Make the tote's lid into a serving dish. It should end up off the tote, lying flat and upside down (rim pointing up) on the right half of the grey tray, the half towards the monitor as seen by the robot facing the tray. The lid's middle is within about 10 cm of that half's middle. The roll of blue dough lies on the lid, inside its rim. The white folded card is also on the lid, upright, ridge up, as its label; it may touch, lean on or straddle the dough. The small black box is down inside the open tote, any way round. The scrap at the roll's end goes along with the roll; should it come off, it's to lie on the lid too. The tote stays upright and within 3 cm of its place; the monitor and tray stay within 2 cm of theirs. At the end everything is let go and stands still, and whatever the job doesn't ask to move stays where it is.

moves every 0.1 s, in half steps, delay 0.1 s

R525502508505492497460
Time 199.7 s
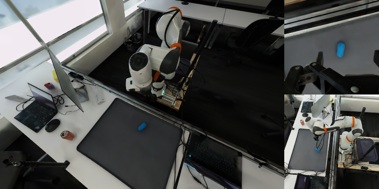C556 R505646345513597518575502434086e547583440

R550504514508482494460
R588508526515468487461
R617508535519458482471
R632508542522452479480
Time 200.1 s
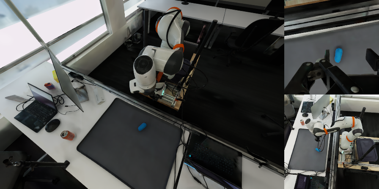C556 R517647348515595527584502446052e547583441

R637508546524448479490
R637508548524446477500
R635510547524446477500
R633510545527446476500
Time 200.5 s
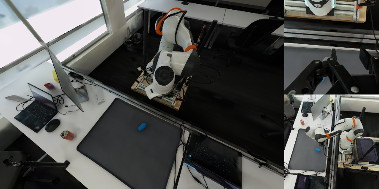C556 R536649353515590541594499467046e547583440

R629510544527446476500
R630508542527446476500
R628508541527446476500
R628506541528446476500
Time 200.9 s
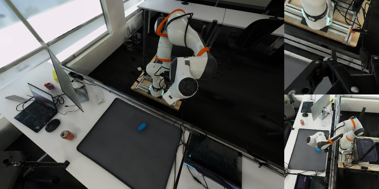C556 R558652361511581557599489496046e546582437

R628502541528446476500
R628500541529446474500
R628498540529446474500
R626498541529446474500
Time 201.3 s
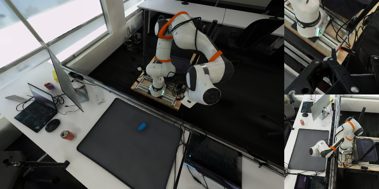C556 R576654367504574568596479518046e546582431

R626498541528444476500
R625498543530444477500
R627496545530444477500
R624496547531446475500
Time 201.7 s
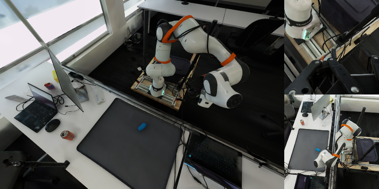C556 R597656376489564576583463543046e548582420

R624496547531446475500
R620496548531446475500
R620496550531446475500
R617496551533446475500
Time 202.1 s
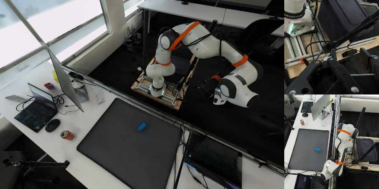C556 R613658384477557578566450556046e552584409

R617496551532444477500
R615496553532444477500
R611498552532444477500
R603502550530444477500
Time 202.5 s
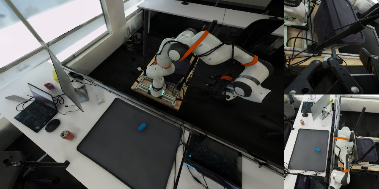C556 R630659396462550578543435563046e560590396

R599506551530444477500
R592508555529444474500
R586510560529444474500
R578510566529444474500
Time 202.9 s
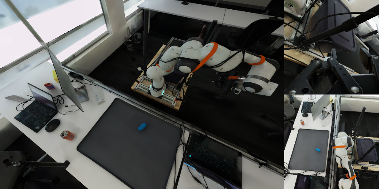C556 R645662409446546571514422561046e574601386

R572510569529446474500
R564512575529446472500
R557514578529448472500
R548516582529450472500
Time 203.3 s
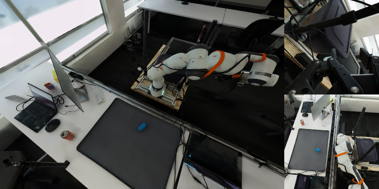C556 R653664421436545562491415552046e585609385

R541516584529450472500
R532514578527454474500
R527512568524460477500
R521508550521468482500
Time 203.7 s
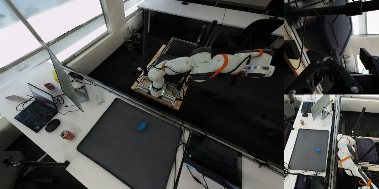C556 R658668436428546553470412535046e594616388

R516504535516474485500
R511500513511484490500
R509496498508490494500
R505494489505494495500
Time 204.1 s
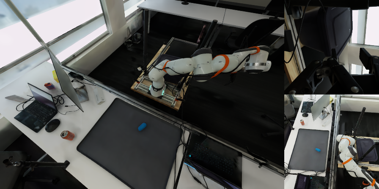C556 R660669442426546549462411527046e599619391

R503494486503496497500
R501494488
R500494490
R500494492
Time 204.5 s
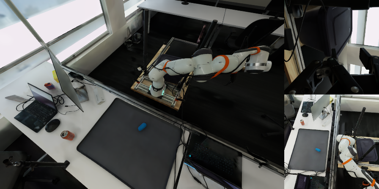C556 R660669441426546549461411526046e599620391

R501496496
hold
hold
hold
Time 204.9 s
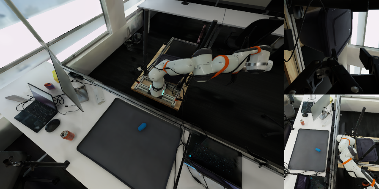C556 R660668441426547548460412525046e600621391

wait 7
R488518514502498507500
R478534532505494512500
R460562556509492521500
R447582575514490528500
R439596590517490533500
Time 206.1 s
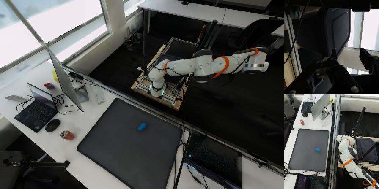C556 R655676447419538545467408519046e602625392

R437602598519490533500
R438600600518492535500
R438596600518494535500
R439590596519494533500
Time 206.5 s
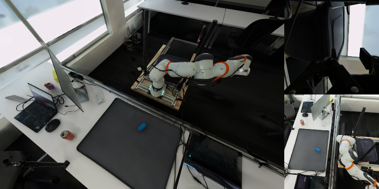C556 R646692461411520540482402509046e608635393

R440586594519496533500
R439566582516498529500
R435550571513500524500
R440526551510504519500
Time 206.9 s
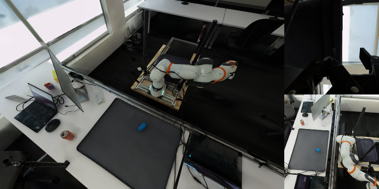C556 R637702472407506536495400502046e612643396

R445510538507506512500
R464498522502508507500
R477492511501508504500
R486490505500508502500
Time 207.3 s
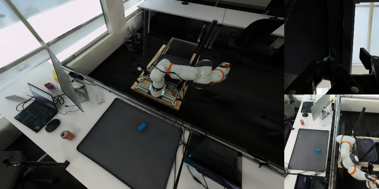C556 R631705476407500536500400500046e613646396

R491490504500508500500
R492490506500508500500
R492490506500508500500
R491492504
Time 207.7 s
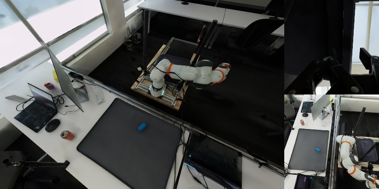C556 R632704476407499538500400499046e612646395

R490496500
R492498500
R496500501
hold
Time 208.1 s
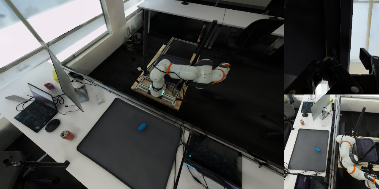C556 R630703476408500539500400499046e611643394

hold
hold
R504502501
R504502501
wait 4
R497498503
R490496506
R488488505
R484482506
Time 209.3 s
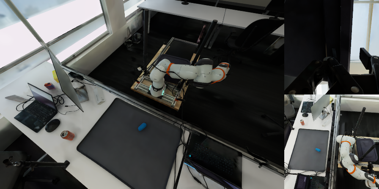C556 R630703477408500539500400499046e611642394

R485474504
R485468503
R487458501
R488452499
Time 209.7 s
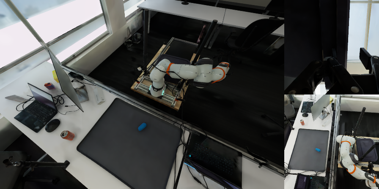C556 R629701478408499539501400498046e611641394

R486444497498500501500
R485440494
R483440496502500511500
R481446495502498517500
